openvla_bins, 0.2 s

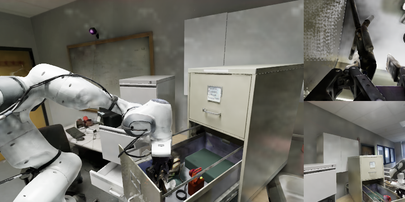R 38 334 609, 2 98 22, 73 -17 66, 50. Camera 806, -4 -97 -24

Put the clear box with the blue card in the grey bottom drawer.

127 103 123 128 127 128 145
